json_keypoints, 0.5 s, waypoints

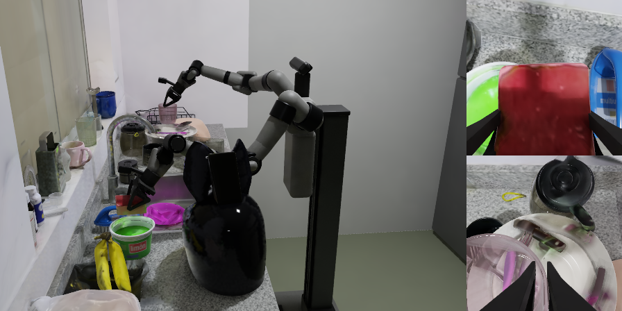R 593 -543 262, 65 4 -76, 3 -100 -3, 10. L 685 348 148, 64 13 -75, 19 -98 -1, 66. Base. Camera 483 1761 821, -10 -93 -34, -99 10 0
{"right": {"points": [515.3, -547.7, 352.7, 592.9, -528.0, 262.0, 593.7, -558.2, 261.2]}, "left": {"points": [607.4, 332.7, 238.1, 692.6, 306.2, 147.3, 676.8, 390.2, 148.0]}, "base": [0.0, 0.0, 0.000]}

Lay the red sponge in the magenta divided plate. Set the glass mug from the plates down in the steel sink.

{"right": {"points": [515.5, -545.7, 358.7, 593.2, -531.1, 267.9, 593.8, -551.1, 267.4]}, "left": {"points": [607.2, 330.8, 238.1, 691.4, 309.4, 147.3, 677.6, 382.9, 148.0]}, "base": [-0.7, 0.2, -0.001]}
